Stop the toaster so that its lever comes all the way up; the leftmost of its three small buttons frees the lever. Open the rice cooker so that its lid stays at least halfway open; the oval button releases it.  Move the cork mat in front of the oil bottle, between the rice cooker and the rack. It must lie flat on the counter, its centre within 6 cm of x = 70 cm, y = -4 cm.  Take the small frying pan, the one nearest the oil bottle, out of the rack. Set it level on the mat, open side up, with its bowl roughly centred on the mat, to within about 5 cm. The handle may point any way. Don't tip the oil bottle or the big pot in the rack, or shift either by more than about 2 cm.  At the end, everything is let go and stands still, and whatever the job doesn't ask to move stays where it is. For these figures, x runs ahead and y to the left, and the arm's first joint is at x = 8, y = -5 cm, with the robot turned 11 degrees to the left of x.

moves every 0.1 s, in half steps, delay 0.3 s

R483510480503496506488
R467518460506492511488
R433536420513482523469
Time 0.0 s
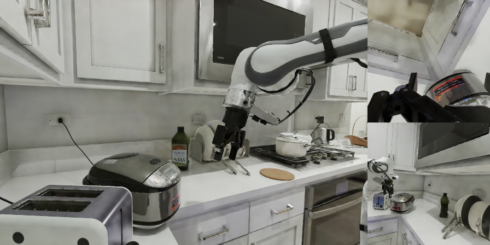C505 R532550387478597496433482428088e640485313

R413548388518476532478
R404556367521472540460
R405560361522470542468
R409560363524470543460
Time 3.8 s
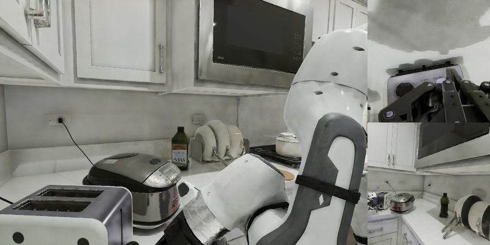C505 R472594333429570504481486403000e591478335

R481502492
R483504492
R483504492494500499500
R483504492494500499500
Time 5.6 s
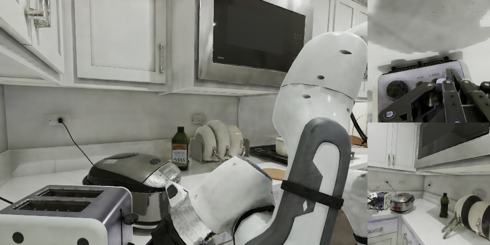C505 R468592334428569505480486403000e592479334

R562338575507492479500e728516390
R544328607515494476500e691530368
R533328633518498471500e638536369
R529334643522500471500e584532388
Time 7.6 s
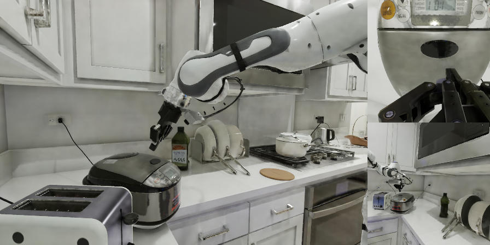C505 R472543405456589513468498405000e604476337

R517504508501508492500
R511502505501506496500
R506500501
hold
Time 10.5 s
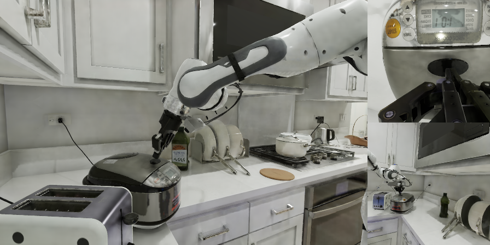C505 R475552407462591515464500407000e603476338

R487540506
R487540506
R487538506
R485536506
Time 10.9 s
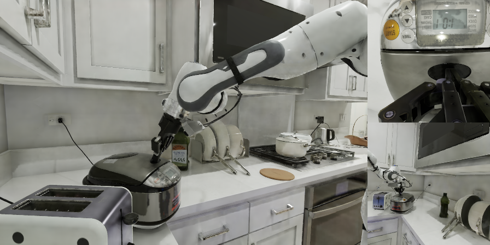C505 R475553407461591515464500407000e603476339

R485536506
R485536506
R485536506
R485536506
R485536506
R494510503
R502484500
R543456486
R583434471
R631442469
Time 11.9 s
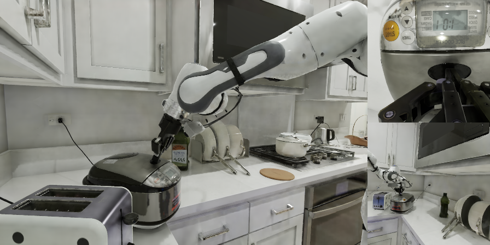C505 R475552407460590516463501407000e604476337

R664454471
R670484506496502501514
R666508537496504503509
R652530567497504504512
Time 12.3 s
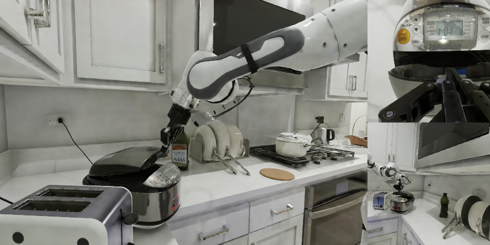C505 R489543406462591517462501407000e612477329

R638542587495504505500
R630546596495506505513
R622544601495506505508
R616542604497506506513
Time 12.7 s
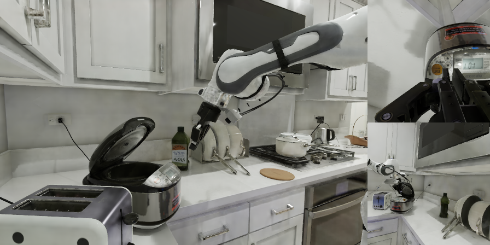C505 R514545415464592518458502409014e623478320

R615540606499506506507
R613542610499506506512
R612544615499506506507
R611546621499506504511
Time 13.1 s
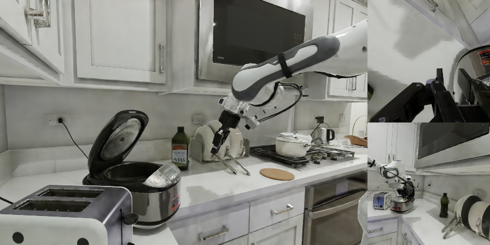C505 R536552430465592518453499412029e625479320

R611548625501506504506
R610546629501506504512
R610544633501506504507
R609542639501508504512
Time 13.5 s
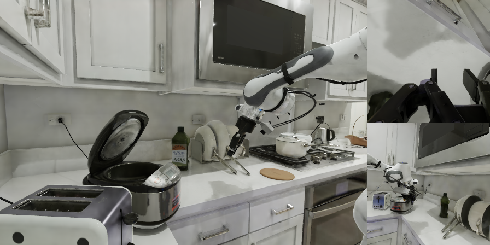C505 R557559445465592519448498415043e624478325

R611544643500508502506
R614546645500508502512
R614546648500508500507
R616548648500506500512
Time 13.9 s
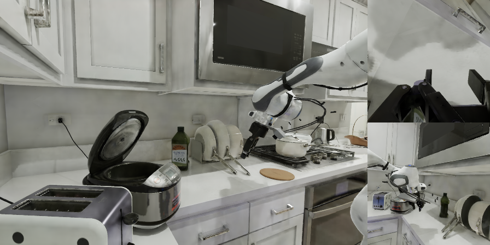C505 R576565460465592520443496418056e622477335

R618550650498506500506
R620552648498506500512
R622552647498506498507
R622554647498506498513
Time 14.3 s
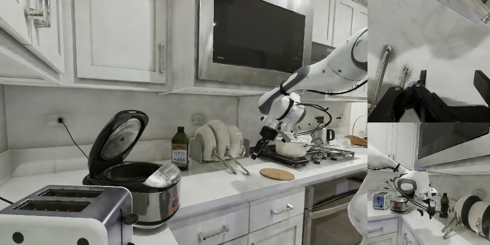C505 R596571477466591522438496421070e618477350

R620554648498504498508
R616558644498502498509
R611564643500502498500
R604570636
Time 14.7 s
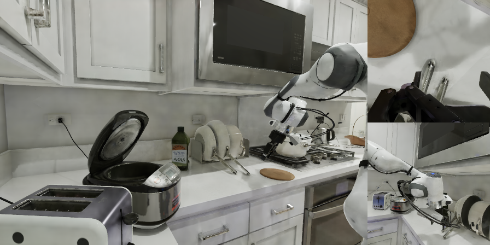C505 R616578494467592523433494426083e614482368

R598576630500500498500
R589578624
R580578619500498500500
R560566603
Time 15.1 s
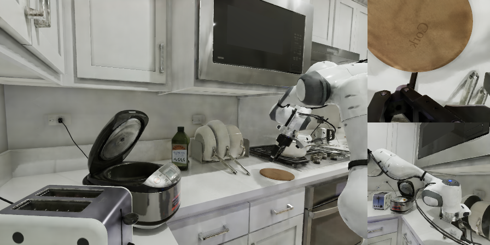C505 R634586509468592523430494429086e615492386

R544554589
R519536568504494499500
R501520550504494501500
R487510538504494501500
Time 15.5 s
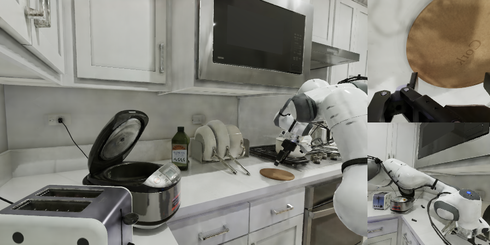C505 R647596520469593522429493430086e619503399

R484504530504494501500
R483504526504494501500
R485506524502494502500
R488510520502494502500
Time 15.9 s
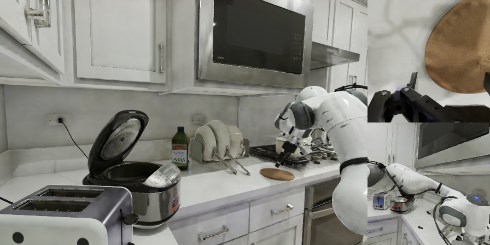C505 R649597523470593523429494430086e620508403

R494510515
R499508508
hold
R504496499
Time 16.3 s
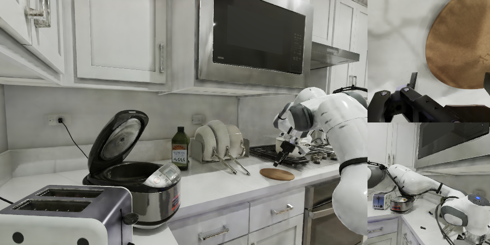C505 R647598526468592523430494428086e620510404

R502494498
R501494496
R499498496
R497498496
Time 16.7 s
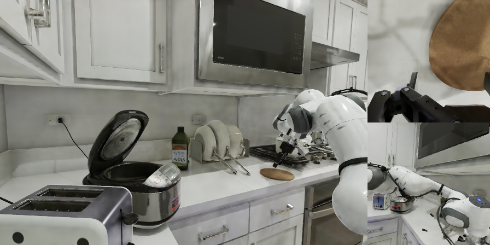C505 R647599527468592523431494428086e621511405

R497498496
R497498496
R497498496
R497498496
R497498496
R497498496
R497498496
R497498496
R497498496
R497500496
R497500496
R497502496
R497502496
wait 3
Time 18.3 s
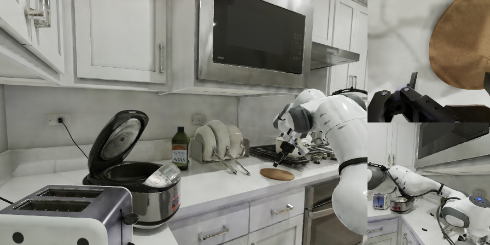C505 R647598526468592523431494428086e621511405

hold
hold
hold
R508518499500504498500
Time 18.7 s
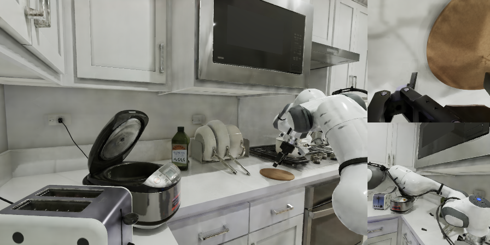C505 R647598526468592523431494428086e621511405

R514540496500506498500
R514548498500506498500
R510550501
R505546507
R504544512
R499538508
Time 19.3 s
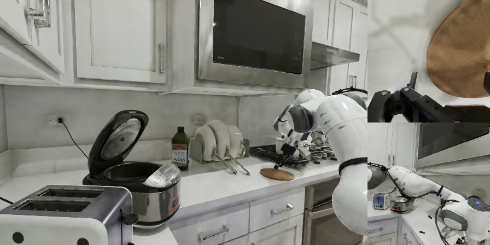C505 R648603524469592522429493430086e620511405

R494530503
R485528490
R473528477499500496500
R461528461
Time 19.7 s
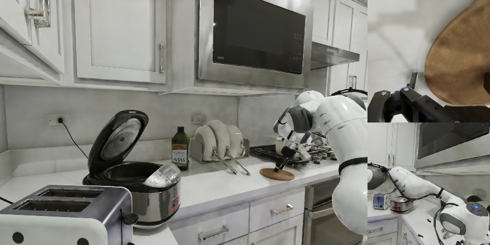C505 R648605524469592523429493430086e620510405

R453530448495498493500
R452534438491498491500
R455534431489498489500
R462528426489500489500
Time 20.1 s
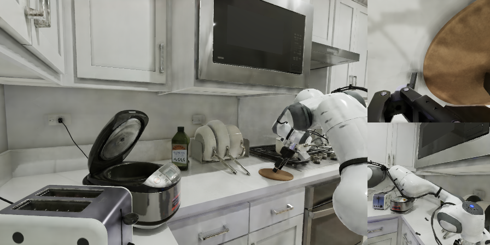C505 R644605522469592524428494430086e618508403

R459536415486500486500e464454458
R449532404486502484500
R449528406484504486500
R450538392482508484500e460446443
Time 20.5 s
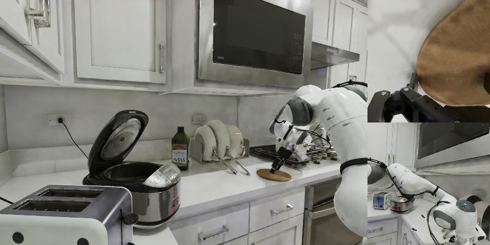C505 R638605517470593523429494430086e615504400

R440536383482512482500e457440433
R439534375479518481500e458434425
R432534362479524479500e454428413
R428532366482526482500e461432414
